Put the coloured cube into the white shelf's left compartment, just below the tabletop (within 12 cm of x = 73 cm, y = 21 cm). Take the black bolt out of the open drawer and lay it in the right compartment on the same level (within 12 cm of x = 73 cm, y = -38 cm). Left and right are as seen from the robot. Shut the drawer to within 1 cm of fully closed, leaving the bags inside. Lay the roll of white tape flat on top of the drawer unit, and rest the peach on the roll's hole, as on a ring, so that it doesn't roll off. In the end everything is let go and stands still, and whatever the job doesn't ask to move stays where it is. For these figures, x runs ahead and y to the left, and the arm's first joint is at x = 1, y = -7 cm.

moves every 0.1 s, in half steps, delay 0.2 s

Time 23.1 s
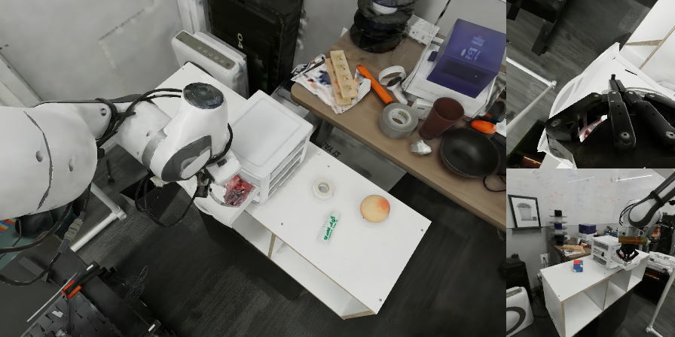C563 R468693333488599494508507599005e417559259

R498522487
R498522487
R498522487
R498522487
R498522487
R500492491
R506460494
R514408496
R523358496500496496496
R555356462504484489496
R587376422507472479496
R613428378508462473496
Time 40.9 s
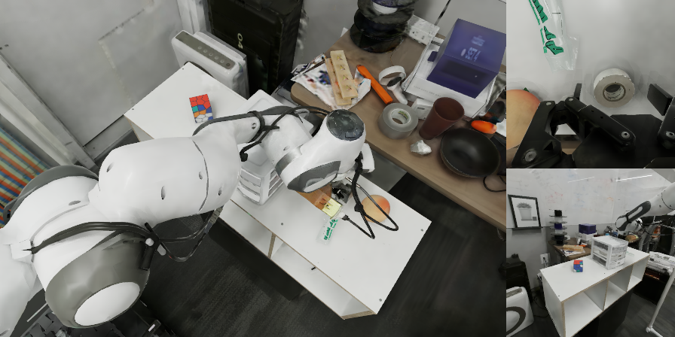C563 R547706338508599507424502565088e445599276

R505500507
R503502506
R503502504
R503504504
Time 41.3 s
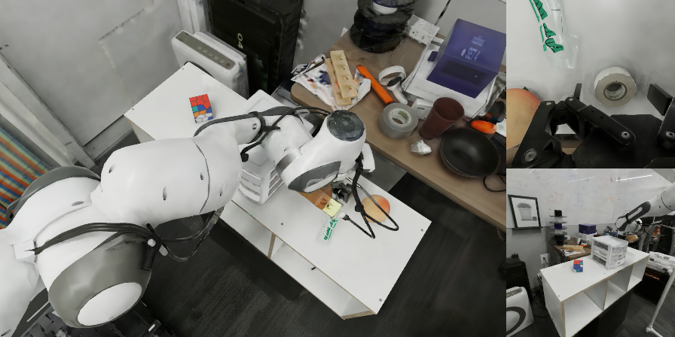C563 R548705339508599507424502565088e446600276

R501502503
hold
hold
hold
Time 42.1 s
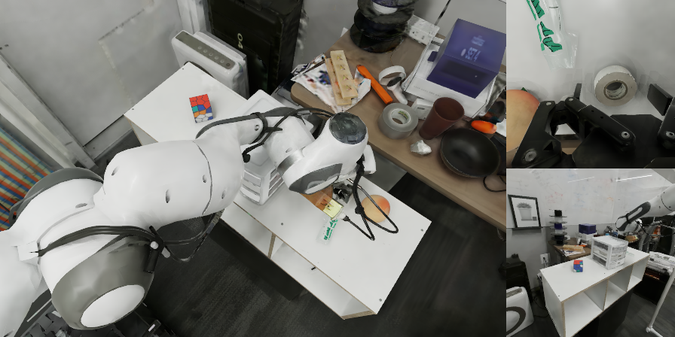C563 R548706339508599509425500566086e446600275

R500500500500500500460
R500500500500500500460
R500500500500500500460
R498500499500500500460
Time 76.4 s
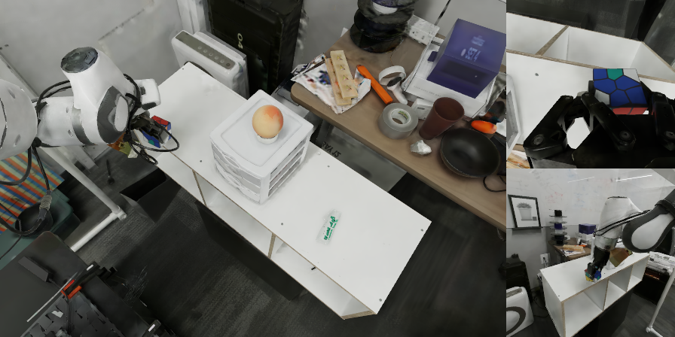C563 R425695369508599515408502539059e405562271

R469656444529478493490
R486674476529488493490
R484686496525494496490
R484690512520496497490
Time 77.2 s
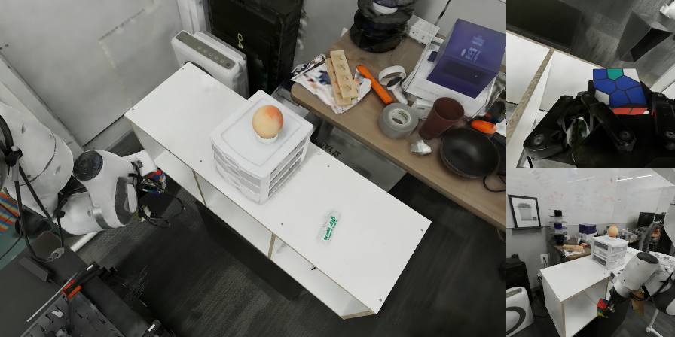C563 R419743355509595529404501527059e398587294

R501634535511500501490
R498608537512500502490
R492592539512502502490
R496574548514502503490
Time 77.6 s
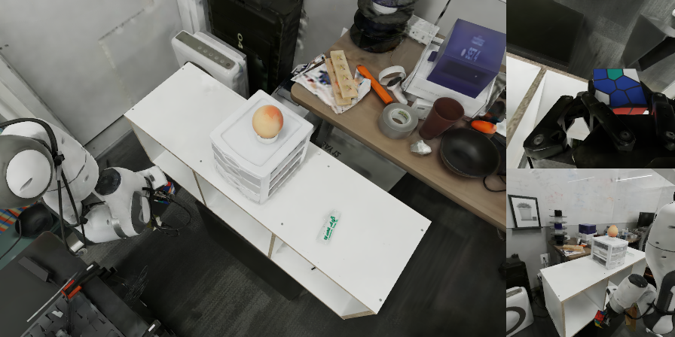C563 R421765357511595528404503527059e397608303

R499560555517502503490
R505538565520502502490
R510522572522502501490
R514510574522502501490
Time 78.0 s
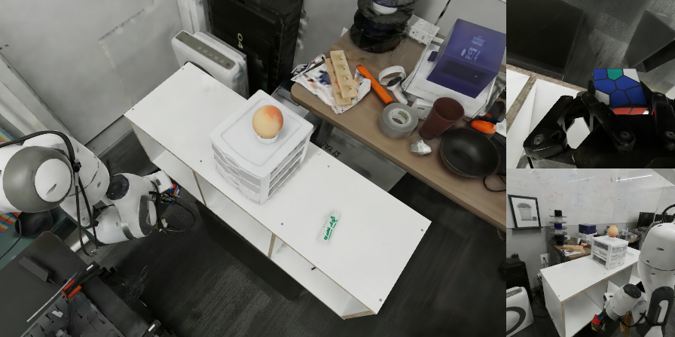C563 R422774361512594531404503528059e397619305

R517502576522502501490
R521500573523502499490
R522498572523500499490
R523500570523500499490
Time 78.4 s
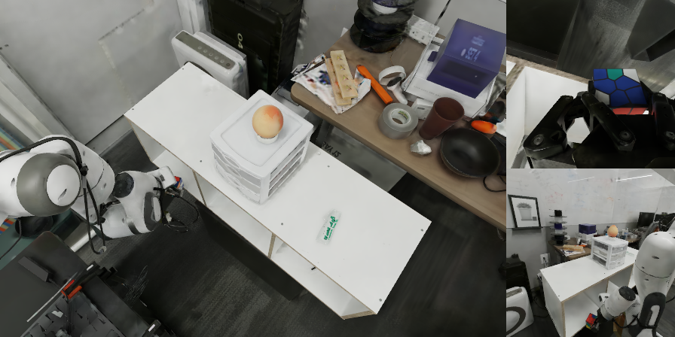C563 R424777370514592537404502529059e397626306

R522500572524500497490
R526500574524500497490
R526500576524498497490e520558493
R525500578525496496490
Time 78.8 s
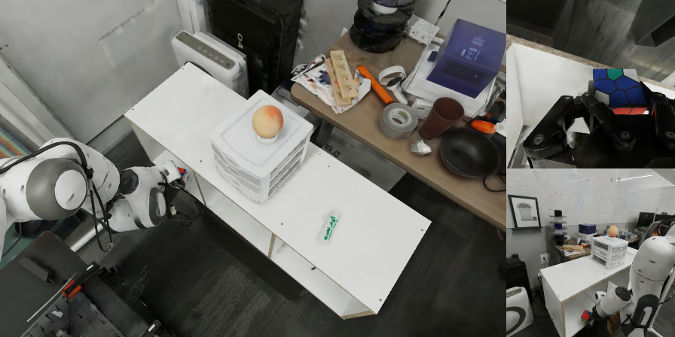C563 R429777380516588544405502531059e398632306

R527500579525496496490
R525506571523496496490
R522512563520496497490
R517510544515494497490
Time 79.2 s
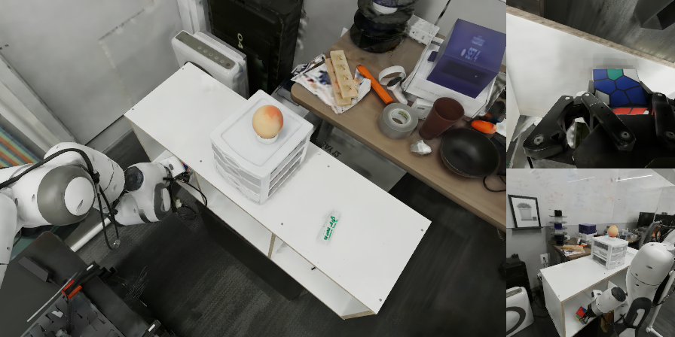C563 R432777389518585549405501532059e399637305

R511508529513494498490
R508502518508496498490
R505498512507496499490
R504494509507496499490
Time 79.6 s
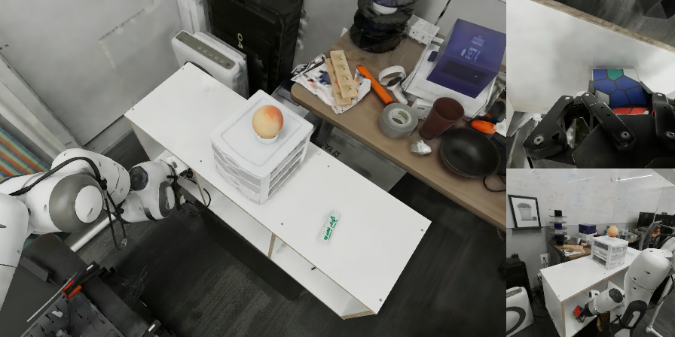C563 R434779394518583553405500531059e400643304

R505492507505496498490
R503494506505496498490
R501496503
hold
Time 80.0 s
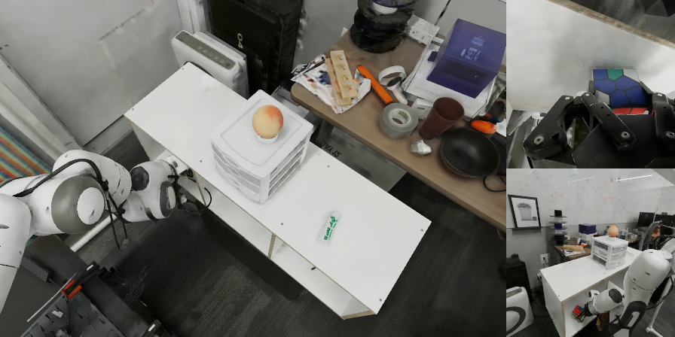C563 R434779395518582555405501530059e401644304

hold
hold
hold
hold
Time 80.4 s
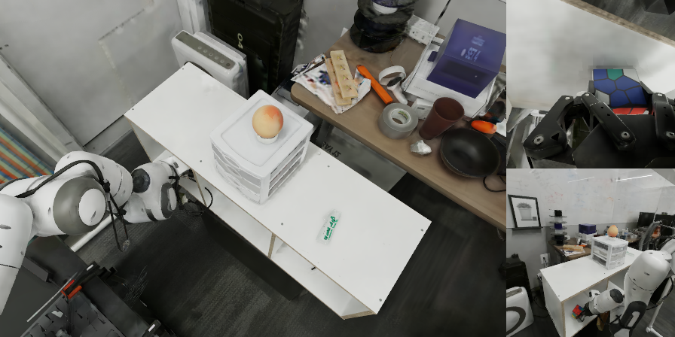C563 R434779395518581556404501530059e401645304

hold
hold
hold
hold
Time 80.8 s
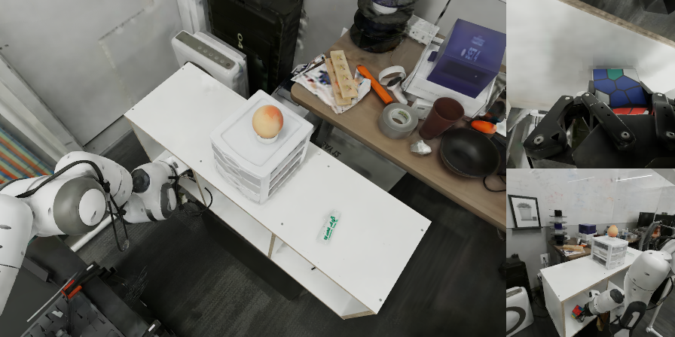C563 R434779396518581556404500529059e401645304

R500498500499502502519
R500498500499500502519
R500498500499500502519
R501498498500500500513
hold
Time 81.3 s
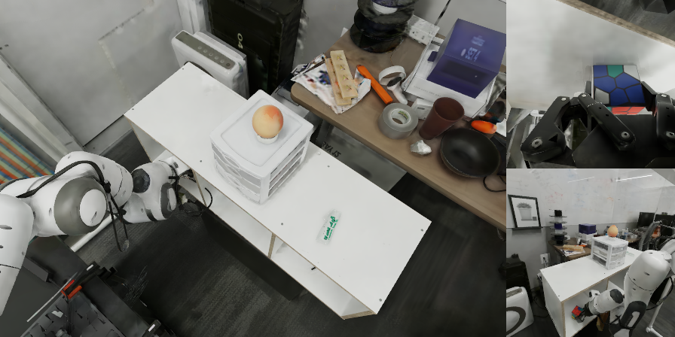C563 R434779396518581557405500530074e401645303

hold
R490496472492500502500
R482494446486500504500
R472494414478500506500
R465490389473500508500
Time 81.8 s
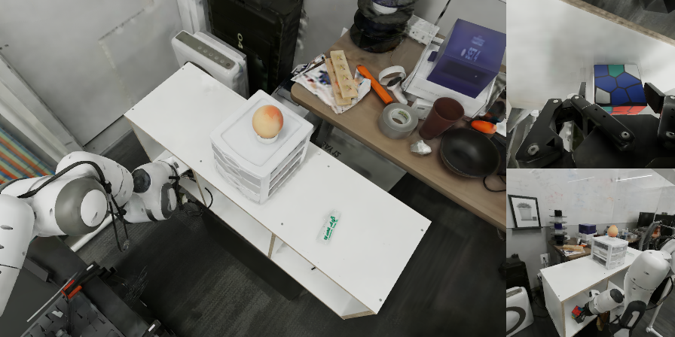C563 R434779394517581556405500530078e401643304

R460480370469500510507
R457472359466502511507
R462466371469502510508
R469466387473504508500
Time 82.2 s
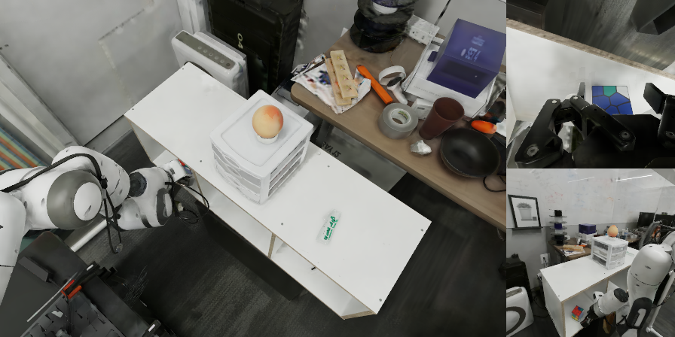C563 R429780381514587547404500529085e401635305

R479472418479504504500
R491480442485504503500
R496486461487502502500e506460497
R499492472490502501500
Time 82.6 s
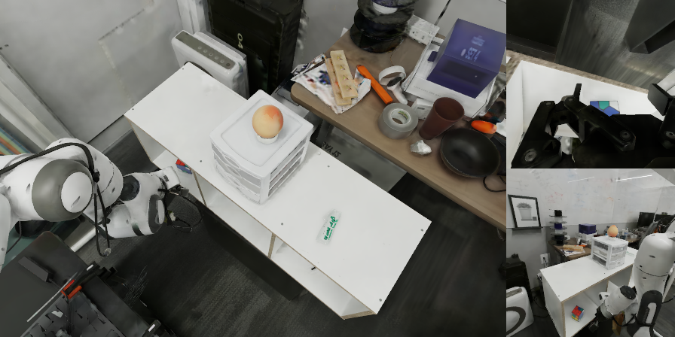C563 R425776370511591540404499529088e402626305

R501494478491502500500
R503496481491502500500
R504496484494502499500
R503496490
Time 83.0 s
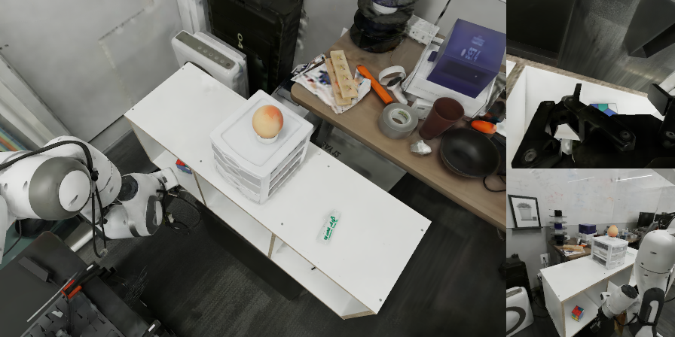C563 R425776368510592538404499529088e402624305

R502496497
hold
hold
hold
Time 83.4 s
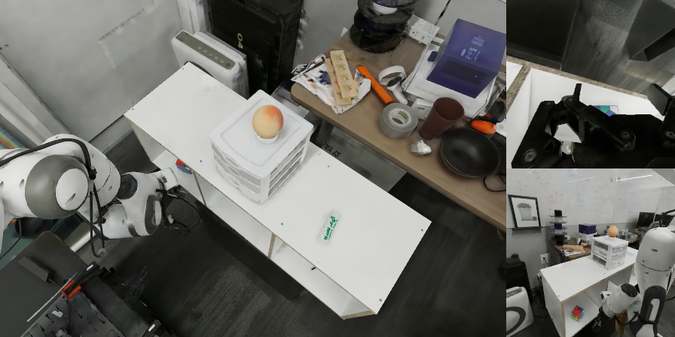C563 R425775367511593536404500530088e402622305

hold
hold
hold
hold
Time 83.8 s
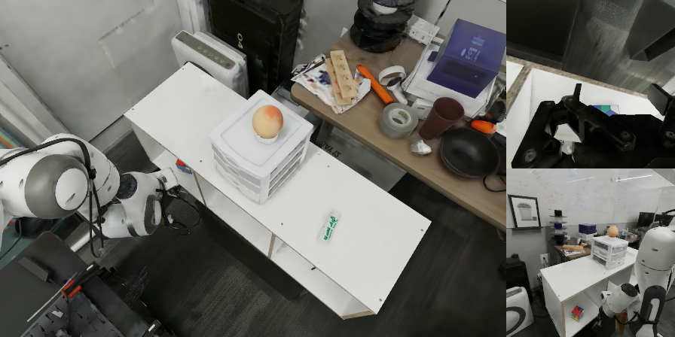C563 R425775367511593536405500530088e402622305

hold
hold
hold
hold
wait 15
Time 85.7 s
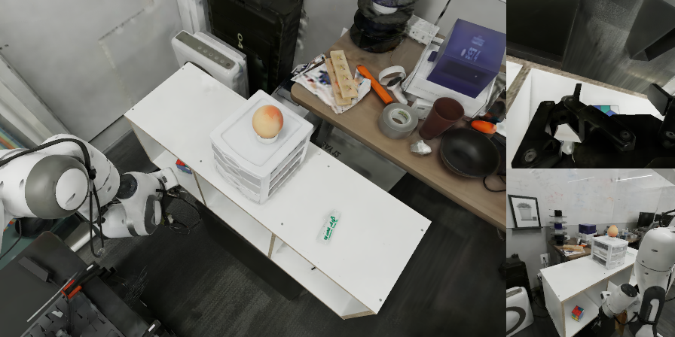C563 R425775367511593536405500530088e402622305

done
